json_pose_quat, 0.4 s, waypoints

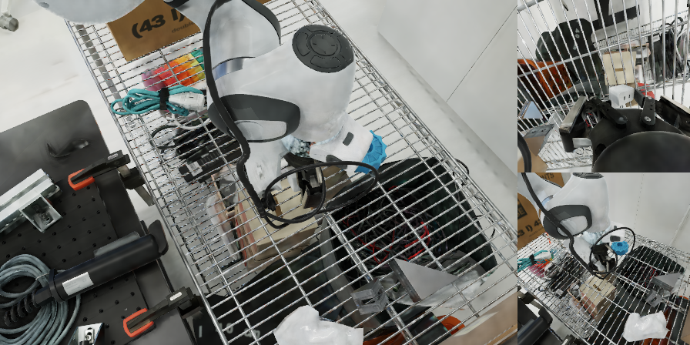R 622 -15 12, -2 -3 -100, 20 98 -4, 76. Camera 425 -248 703, 18 37 -91, 90 -44 0
{"arm": {"position": [0.622, -0.015, 0.012], "rotation": [0.008, -0.101, -0.995, 0.017], "gripper": 0.076}}

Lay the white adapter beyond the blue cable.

{"arm": {"position": [0.629, -0.011, 0.009], "rotation": [0.001, -0.102, -0.995, -0.001], "gripper": 0.022}}
